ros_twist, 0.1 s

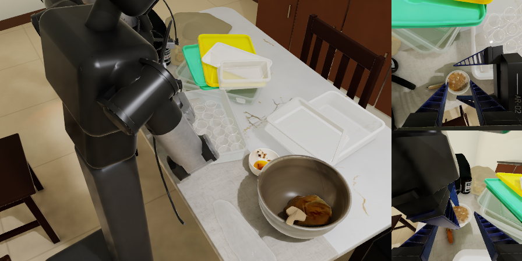R 297 245 94, 36 90 -23, 93 -37 0, 80. L 297 245 102, 28 -22 -94, -41 -91 9, 52. Camera -289 -807 978, 42 58 -70, 81 -59 -1

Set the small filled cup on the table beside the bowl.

right_twist: {linear: {x: -0.002, y: -0.007, z: 0.002}, angular: {x: -0.02, y: -0.02, z: 0.00}}
right_gripper: {position: 0.075}
left_twist: {linear: {x: 0.000, y: 0.000, z: 0.000}, angular: {x: 0.00, y: 0.00, z: 0.00}}
left_gripper: {position: 0.049}
